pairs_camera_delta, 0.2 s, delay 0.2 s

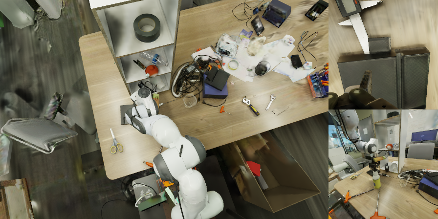R -156 24 1366, -13 32 94, 1 95 -32, 80. Camera 1427, 2 -27 -96

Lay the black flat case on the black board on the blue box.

position x=-13 y=-11 z=+18 rotation rx=+2.2 ry=-1.9 rz=-3.1
